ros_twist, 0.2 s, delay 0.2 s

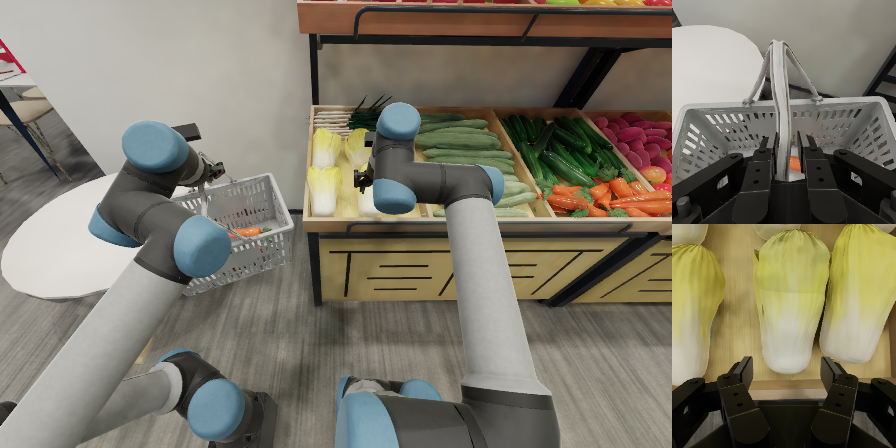R 478 -151 365, 44 -1 -90, -2 -100 0, 60. L 434 306 428, 67 24 -71, 37 -93 4, 17. Camera -102 -26 827, 69 -2 -72, -1 -100 2

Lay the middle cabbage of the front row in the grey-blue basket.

right_twist: {linear: {x: 0.048, y: 0.003, z: -0.110}, angular: {x: 0.02, y: 0.03, z: -0.08}}
right_gripper: {position: 0.085}
left_twist: {linear: {x: 0.000, y: 0.000, z: 0.000}, angular: {x: 0.00, y: 0.00, z: 0.00}}
left_gripper: {position: 0.000}
